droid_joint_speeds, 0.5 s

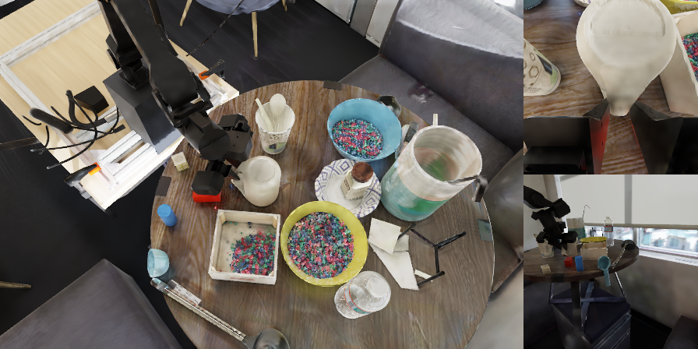R joints -13 109 73 -31 -17 -34, 432 -48 64, 44 20 -88, 41 -91 0, 17. Camera 703 -281 744, -30 34 -89, 75 66 1

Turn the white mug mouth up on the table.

[0.11, -0.14, -0.26, 0.22, 0.29, 0.55, 1.00]
